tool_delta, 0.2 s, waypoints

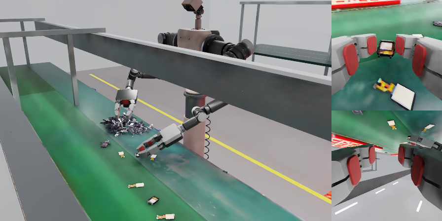R -281 686 1765, -5 36 -93, 100 -2 -6, 56. L -151 802 1486, -87 46 -20, -21 3 98, 36. Base. Camera 855, 0 34 94, 100 0 0

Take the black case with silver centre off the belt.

R500500500500500500499 L500500500500500500499 B501491500
